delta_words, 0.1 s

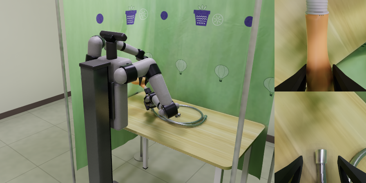R 102 774 1821, -1 59 80, 94 -27 21, 54. L 40 665 1980, -24 97 -11, -94 -26 -23, 38. Camera 823, 0 34 94, 100 0 0

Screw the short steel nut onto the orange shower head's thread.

R right 1 down 2 away 2 ccw 1 close 10 L right 0 close 38
